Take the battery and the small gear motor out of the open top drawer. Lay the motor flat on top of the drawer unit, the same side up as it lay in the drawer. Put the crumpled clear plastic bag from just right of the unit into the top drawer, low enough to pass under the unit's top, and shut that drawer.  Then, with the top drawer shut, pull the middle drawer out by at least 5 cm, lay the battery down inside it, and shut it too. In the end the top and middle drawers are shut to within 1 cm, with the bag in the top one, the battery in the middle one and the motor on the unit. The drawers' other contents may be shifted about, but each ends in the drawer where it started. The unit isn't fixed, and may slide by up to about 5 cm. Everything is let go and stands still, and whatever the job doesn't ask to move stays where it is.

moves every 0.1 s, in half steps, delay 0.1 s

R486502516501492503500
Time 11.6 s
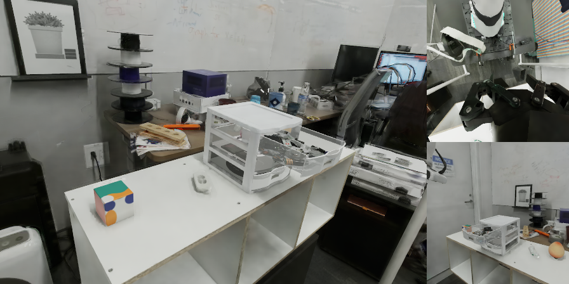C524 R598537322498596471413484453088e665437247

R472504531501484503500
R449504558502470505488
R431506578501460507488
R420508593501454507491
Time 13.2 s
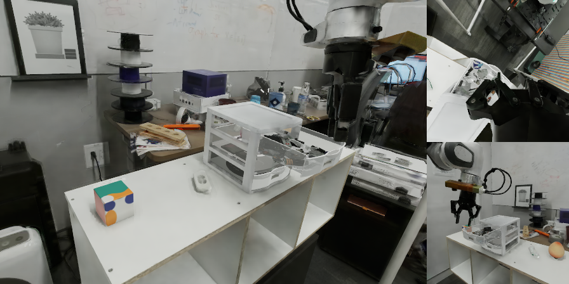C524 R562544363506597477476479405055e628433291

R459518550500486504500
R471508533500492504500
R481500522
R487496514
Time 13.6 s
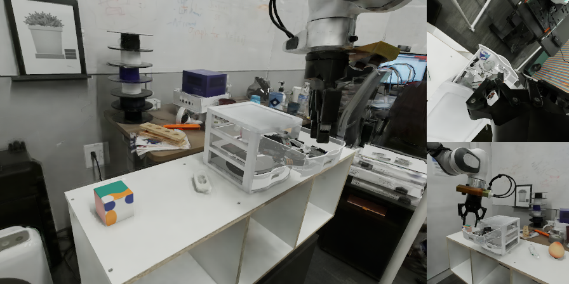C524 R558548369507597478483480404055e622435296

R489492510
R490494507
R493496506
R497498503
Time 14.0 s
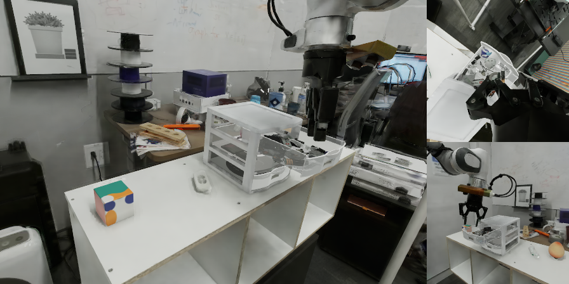C524 R557547371506597478484479403055e621436297

hold
hold
hold
hold
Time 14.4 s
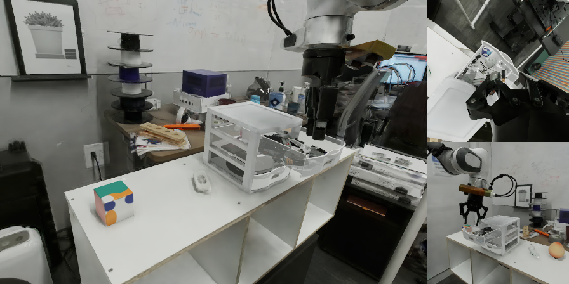C524 R556547371505597478485479403055e621436297

hold
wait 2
R505516504500498500468
R507532508500496500468
R512546503500496500471
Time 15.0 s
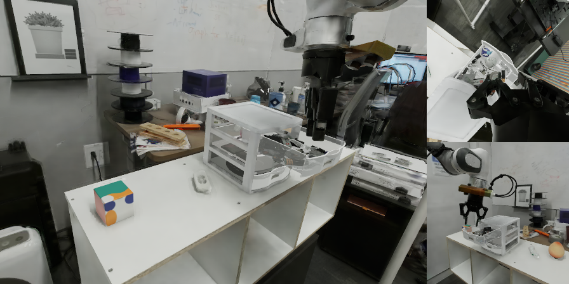C524 R557547371505597478485479403047e620436297

R513556495500498500481
R510558492502498501490
R508554493
R503546495
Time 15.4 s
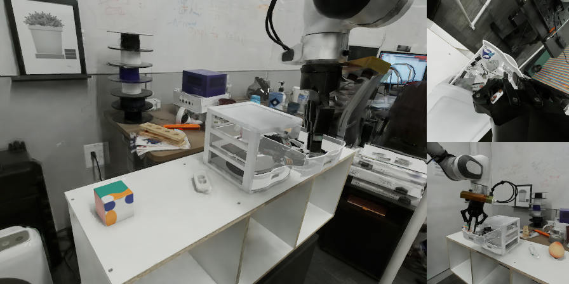C524 R558555371507597477486478403023e618437299

R498538495
R491530496
R485522495
R480516491
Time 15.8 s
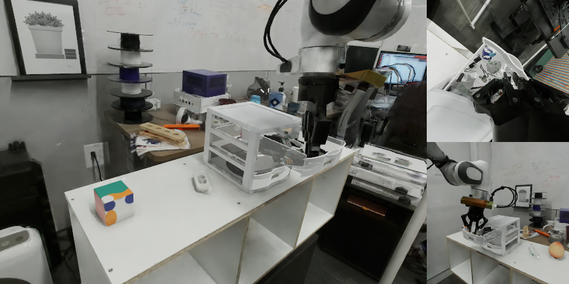C524 R558560371507597478486479403023e617438301

R476512489
R482508492
R486506496
R492504498
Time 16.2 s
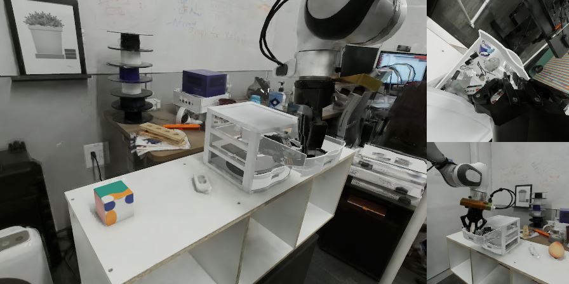C524 R555561370507597478487478403023e616439301

R494504499
R494504499
R494504499
R495504497502502501477
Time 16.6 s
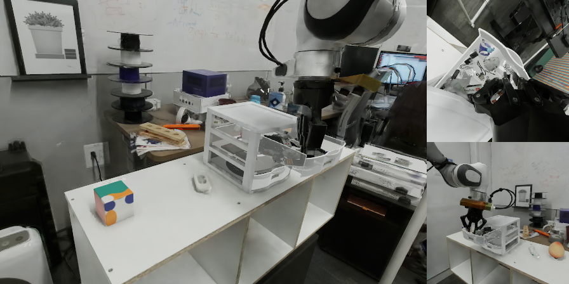C524 R555561370506597478488479403023e616439301

R498504499500504500477
R501504498500504500481
R503504499500502500486
R502484496500502500487
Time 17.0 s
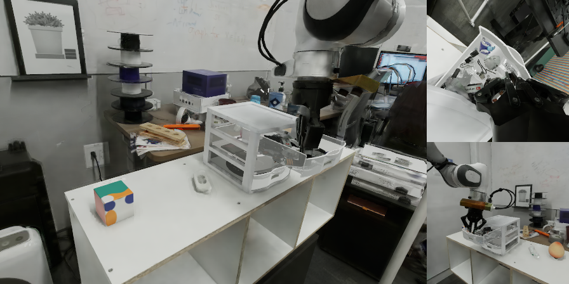C524 R554561370506597478487479403013e615439301

R503466495501502498487
R503440497
R503416499
R506386501
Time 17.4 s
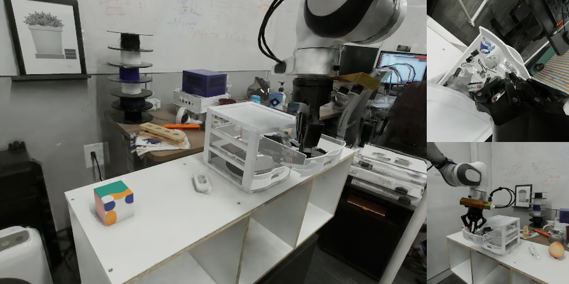C524 R553559371505598479486480403013e616439300

R510366502
R515394500
R518430499498498495490
R523466498499498493490
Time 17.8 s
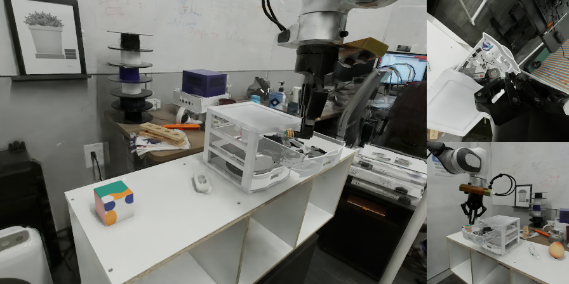C524 R552544371502598479486480403013e620436297

R523486498497498492490
R521492497498498490490
R521490497498498490490
R515490500499498493490
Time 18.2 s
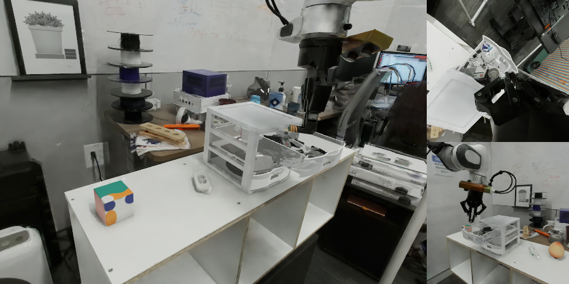C524 R553543371504598478486479403013e621436297

R508490502
R504492502
R502496501
hold
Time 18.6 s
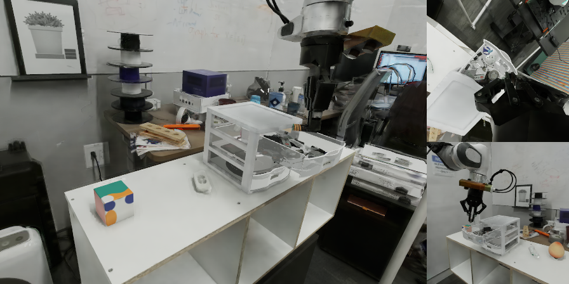C524 R555541371506597478486479403013e621436297

hold
hold
R486500520
R472500538
R451502568
